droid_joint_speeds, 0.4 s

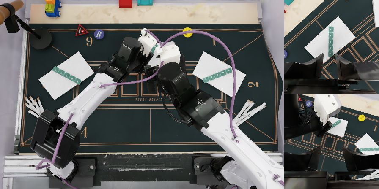R joints 39 93 76 -27 14 18, 358 -56 186, 69 24 -68, 28 -96 -6, 79. L joints -31 121 86 -12 4 7, 453 18 69, 52 -43 -74, -64 -77 0, 43. Camera 209 17 813, 12 -1 -99, -1 -100 1

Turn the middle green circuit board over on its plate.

[-0.13, -0.09, -0.19, 0.23, -0.50, -0.66, 0.37, -0.01, 0.09, -0.12, 0.19, 0.00, 0.00, 0.55]
